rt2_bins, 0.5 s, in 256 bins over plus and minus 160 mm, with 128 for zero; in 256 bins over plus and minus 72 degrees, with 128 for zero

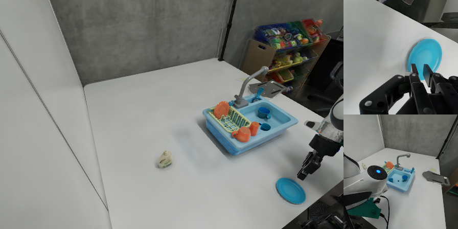R 337 -61 55, -16 42 -89, -29 84 45, 18. Camera 285 537 640, 66 -36 -66, -47 -88 2

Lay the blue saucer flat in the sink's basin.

0 128 128 128 128 128 128 204
